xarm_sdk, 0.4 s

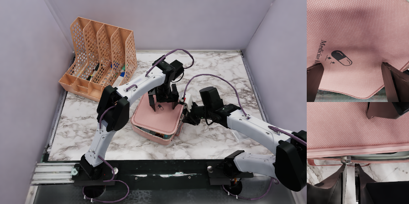R 226 -111 89, 26 68 -69, 92 -39 -4, 11. L 282 -15 109, 1 -3 -100, 11 -99 3, 88. Camera -114 44 854, 49 -1 -87, -1 -100 0
right.set_servo_cartesian([225.6, -110.8, 89.4, -176.8, -46.4, 64.5])
right.set_gripper_position(108)
left.set_servo_cartesian([282.0, -14.6, 108.7, 178.2, -0.6, 6.4])
left.set_gripper_position(845)

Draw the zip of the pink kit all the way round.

right.set_servo_cartesian([266.6, -133.1, 84.4, -177.5, -47.4, 79.3])
right.set_gripper_position(73)
left.set_servo_cartesian([276.5, -9.3, 91.7, 180.6, 0.3, 6.4])
left.set_gripper_position(850)
